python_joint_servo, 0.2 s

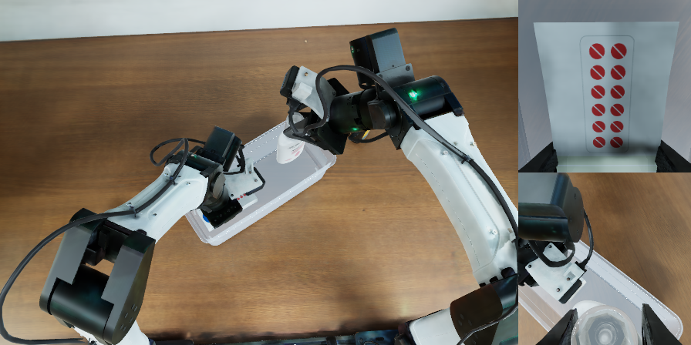R joints 15 95 89 -55 -35 -44, 363 -48 254, 23 67 -70, 94 -33 0, 35. L joints -26 105 62 -40 4 33, 292 91 23, 6 -12 -99, -86 -51 0, 47. Camera 36 25 893, 36 -1 -93, -5 -100 0
right.servo_j([0.262, 1.652, 1.557, -0.953, -0.618, -0.763])
right.gripper.move(0.035)
left.servo_j([-0.460, 1.839, 1.075, -0.702, 0.078, 0.573])
left.gripper.move(0.047)

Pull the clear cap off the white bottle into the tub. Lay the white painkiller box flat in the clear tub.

right.servo_j([0.262, 1.652, 1.558, -0.953, -0.618, -0.763])
right.gripper.move(0.031)
left.servo_j([-0.468, 1.847, 1.064, -0.692, 0.047, 0.568])
left.gripper.move(0.044)
